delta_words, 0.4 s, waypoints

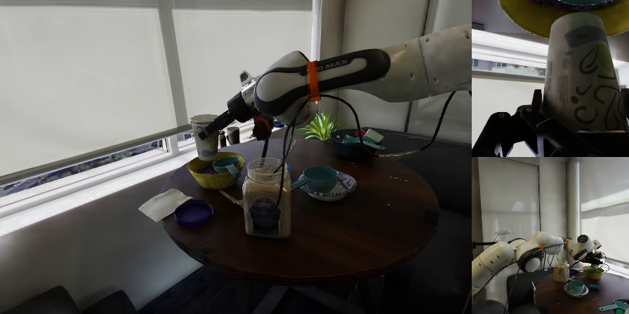R -105 231 780, -79 55 27, -32 0 -95, 81. Camera 389, -3 38 93, 100 8 0

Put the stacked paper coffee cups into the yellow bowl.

R left 7 up 5 near 5 tipaway 1 ccw 2 tipleft 1 close 1
